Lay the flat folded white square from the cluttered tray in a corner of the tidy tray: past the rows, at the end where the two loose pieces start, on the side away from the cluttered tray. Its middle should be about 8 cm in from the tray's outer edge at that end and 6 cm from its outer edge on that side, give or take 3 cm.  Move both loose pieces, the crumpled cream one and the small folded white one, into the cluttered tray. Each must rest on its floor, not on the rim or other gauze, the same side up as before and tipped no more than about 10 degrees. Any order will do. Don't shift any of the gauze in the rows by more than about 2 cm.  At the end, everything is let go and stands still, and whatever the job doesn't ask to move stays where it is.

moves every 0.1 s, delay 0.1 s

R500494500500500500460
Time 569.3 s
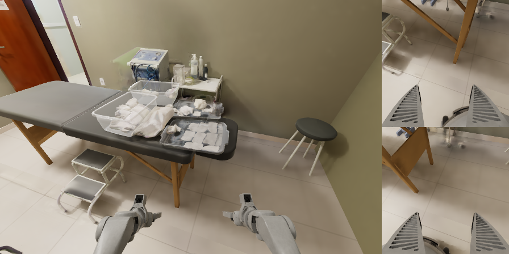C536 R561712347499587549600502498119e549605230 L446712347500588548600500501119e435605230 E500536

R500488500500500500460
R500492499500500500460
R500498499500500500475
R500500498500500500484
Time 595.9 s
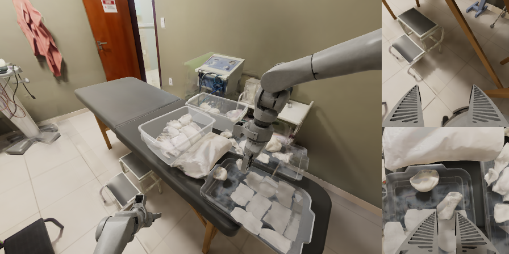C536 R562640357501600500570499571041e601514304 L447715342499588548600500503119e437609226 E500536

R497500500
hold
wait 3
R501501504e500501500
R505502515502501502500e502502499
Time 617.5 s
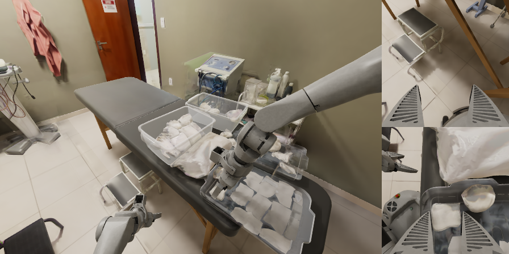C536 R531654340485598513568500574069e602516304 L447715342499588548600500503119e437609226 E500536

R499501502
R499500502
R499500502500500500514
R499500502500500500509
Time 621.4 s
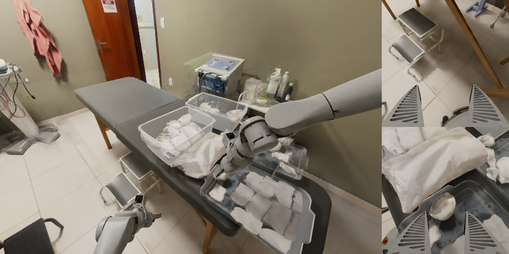C536 R539646356495594534596495527085e610521298 L447715342499588548600500503119e437609226 E500536

R494511507e487499511
R495510506e488497510
R499511506
R501513506
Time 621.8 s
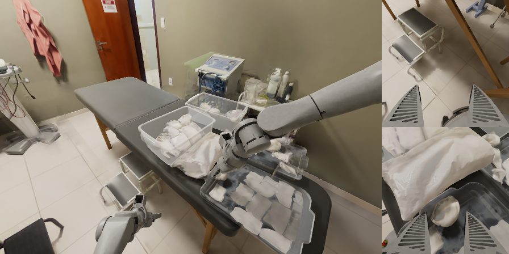C536 R537649359494594534596496527085e606521302 L447715342499588548600500503119e437609226 E500536

R501514504
R501511503
R501508502
R501505501
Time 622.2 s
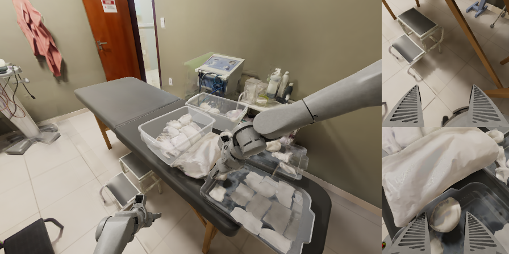C536 R536654360495594534596496527085e604523303 L447715342499588548600500503119e437609226 E500536

R501504501
R501503501
R502502500
R502501500500499499495
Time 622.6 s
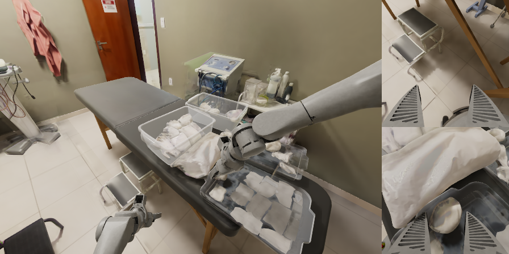C536 R536655361495594534596496527085e604524304 L447715342499588548600500503119e437609226 E500536

R502501500500499499495e497496502
R502501500500500500494
R502500501500500500494
R501501500500500500494
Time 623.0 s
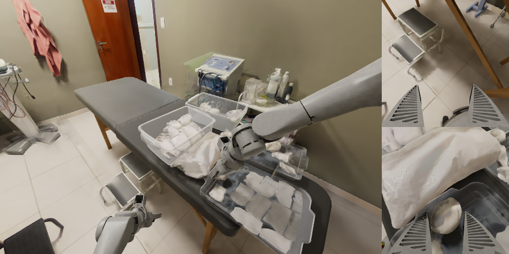C536 R536655361495594534596496528077e603523304 L447715342499588548600500503119e437609226 E500536

R501501499500500499494
R501501500500500499494
R501500500500500500494
R501500500500500500494
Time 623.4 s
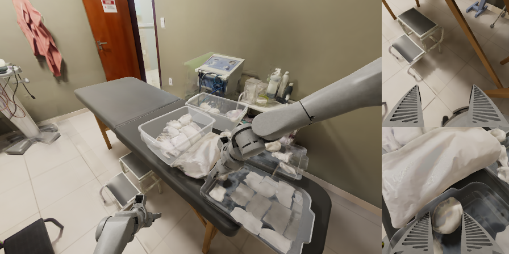C536 R537655361495594534596495528067e603523304 L447715342499588548600500503119e437609226 E500536

R500500500500500500494
R499500500500500500494
R499500500500500500494
R499500500500500500494
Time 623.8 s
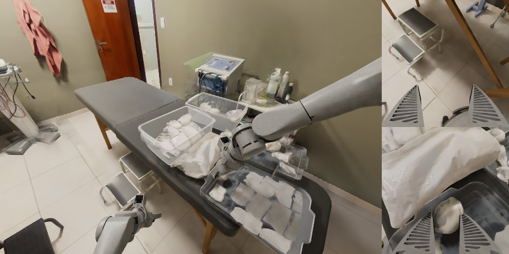C536 R537655361495594534596495528058e603523304 L447715342499588548600500503119e437609226 E500536

R500500500500500500494
R500500500500500500494
R500500500500500500494
R500500500500500500494
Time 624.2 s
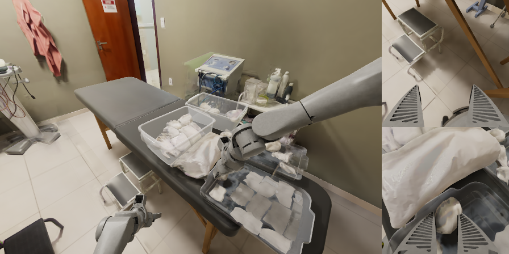C536 R537655361495594534596495528048e603523304 L447715342499588548600500503119e437609226 E500536

R500500500500500500494
R500500500500500500494
R500500500500500500494
R500500500500500500494
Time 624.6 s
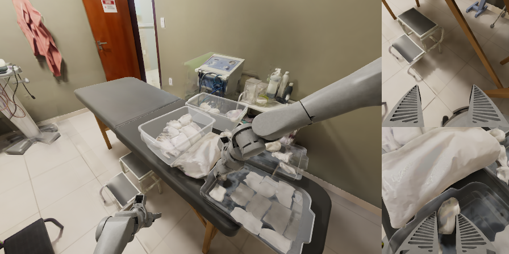C536 R537655361495594534596495528039e603523304 L447715342499588548600500503119e437609226 E500536

R500500500500500500494
R500500500500500500494
R500500500500500500494
R500500500500500500494
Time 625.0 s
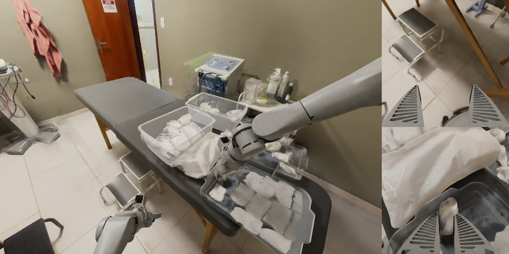C536 R537655361495594534596495528032e603523304 L447715342499588548600500503119e437609226 E500536

R500500500500500500494
R500500500500500500495
R500500500500500500495
R502495499500500500507
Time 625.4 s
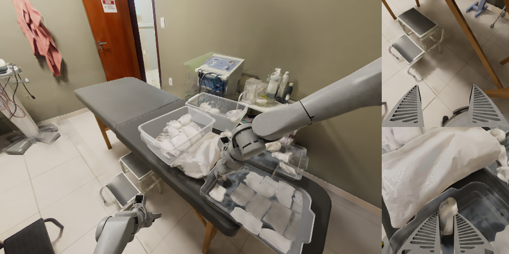C536 R537655361495594534596495528031e604523304 L447715342499588548600500503119e437609226 E500536

R504490497
R506487495
R506491495
R507491497
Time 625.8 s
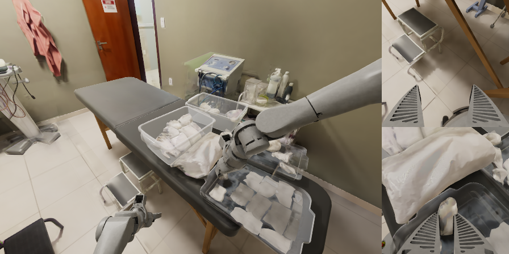C536 R538651360495594534596495528031e605521302 L447715342499588548600500503119e437609226 E500536

R509490496
R509489496
R507491497
R508492498
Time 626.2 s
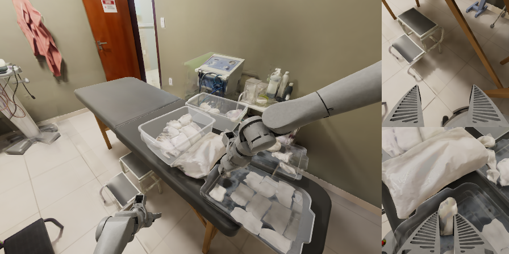C536 R540647359495594534596495528030e608518300 L447715342499588548600500503119e437609226 E500536

R511491497
R511490497
R508492498e504489494
R507492499e504489494
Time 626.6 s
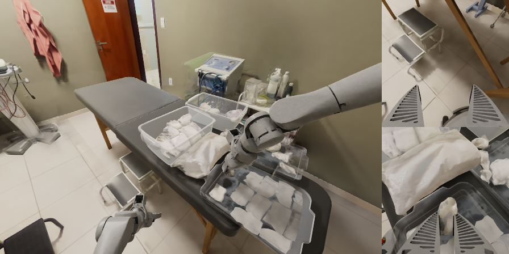C536 R544643358495594534596495527030e611515297 L447715342499588548600500503119e437609226 E500536

R508489499
R509489498
R507491498
R503496499
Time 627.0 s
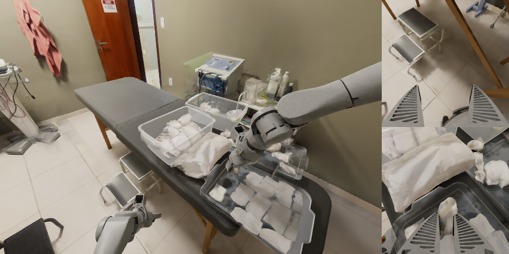C536 R547639358495594534596495527030e613512294 L447715342499588548600500503119e437609226 E500536

hold
R501501498
R501501498
R500502498
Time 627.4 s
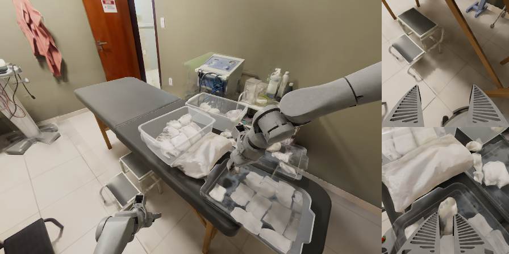C536 R548638357495594534596495527030e613511293 L447715342499588548600500503119e437609226 E500536

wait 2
R501501503e501501500
R503502511501499502500e502501499
R506501525503498504500e503501497
R514501534504498504500e504502496
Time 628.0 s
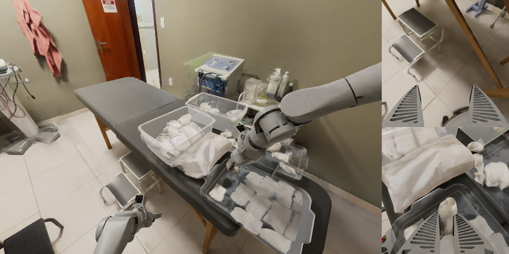C536 R548639360493594535596497529030e614512293 L447715342499588548600500503119e437609226 E500536

R521500540504498504500e505503496
R529500541504497503500e505503495
R539501540504496502500e506503494
R548502534502495502500e506504493
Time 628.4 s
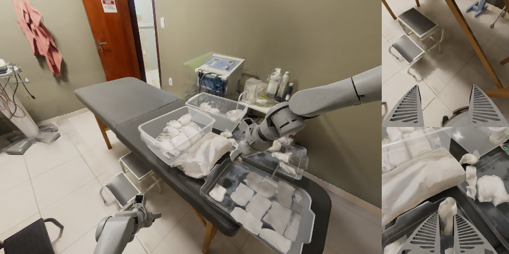C536 R557640375485591539594500534030e616513291 L447715342499588548600500503119e437609226 E500536

R555502527500496501500e507504493
R561502520499497499500e506504494
R564502512498497498500e506503494
R563502503497497497500e505503494
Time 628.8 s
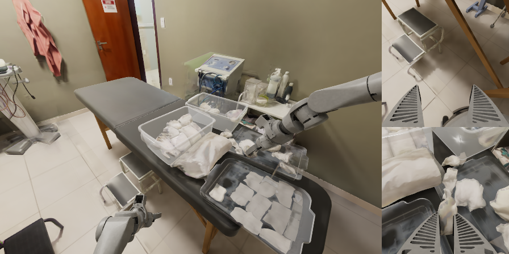C536 R578641384482591537591501542030e618514288 L447715342499588548600500503119e437609226 E500536

R558501498496498497500e505503494
R550499496496500498500e504503496
R540499495497500498500e503502496
R525500496e502501498
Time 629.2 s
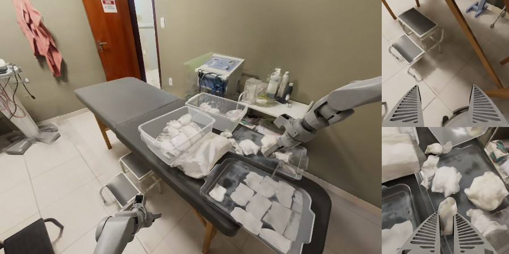C536 R600641382484594531589500545030e620515286 L447715342499588548600500503119e437609226 E500536

R510499499e501500499
R502498502
R500498503
R500499503
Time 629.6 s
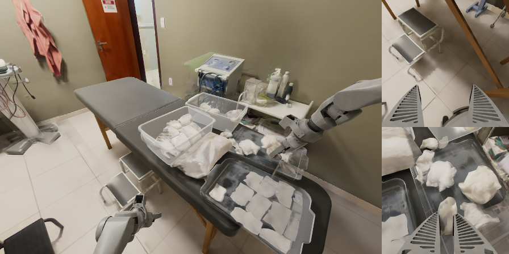C536 R604642381485594530590500545030e620515286 L447715342499588548600500503119e437609226 E500536

R500499503
R500499503
R500499502
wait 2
R499505504
R498510506499501500500
R496512505
R496513503e500519503
R495514504e501521502
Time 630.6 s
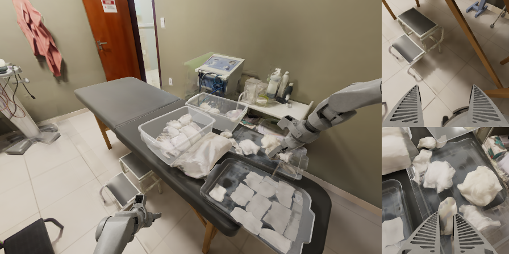C536 R603644384485594531590500544030e619518288 L447715342499588548600500503119e437609226 E500536

R502517498
R501513498
R499507501
R498505502
